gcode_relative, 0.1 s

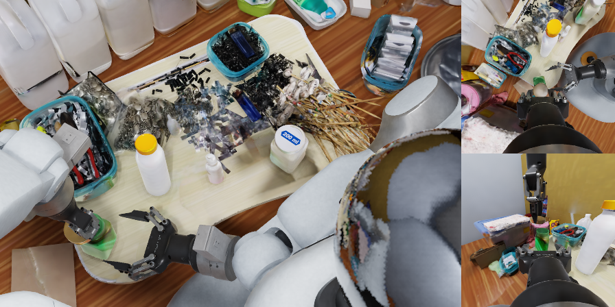R 341 233 74, 59 71 -38, 77 -64 0, 85. L 358 276 154, 0 -2 -100, -83 -56 1, 52. Camera -34 177 1230, 35 -16 -92, -43 -90 0

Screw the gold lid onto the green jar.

T1 G91 G1 X0.0 Y-0.3 Z-0.3 A0.0 B0.0 C0.0 S86.0
T2 G91 G1 X-1.0 Y0.3 Z-0.3 A0.0 B0.0 C0.0 S11.0
